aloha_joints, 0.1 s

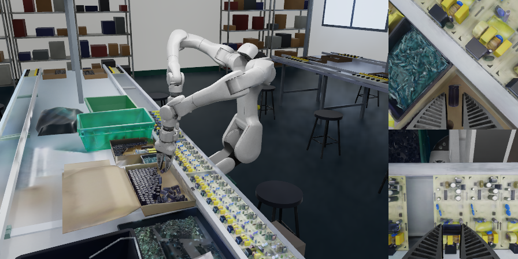R joints 37 -40 -135 -125 -4 12 56, 379 -108 94, 5 1 -100, 0 100 1, 29. L joints -13 48 121 -100 -8 1 -52, 508 118 28, 7 -23 -97, -68 70 -21, 26. Camera 912 1686 826, -32 -88 -34, -94 34 0
[-0.229, 0.843, 2.111, -1.750, -0.136, 0.009, -0.904, 0.22, 0.638, -0.702, -2.352, -2.185, -0.064, 0.212, 0.979, 0.24]

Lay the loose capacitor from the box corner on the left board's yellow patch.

[-0.225, 0.841, 2.114, -1.749, -0.127, 0.005, -0.899, 0.23, 0.635, -0.700, -2.358, -2.185, -0.082, 0.211, 0.975, 0.19]
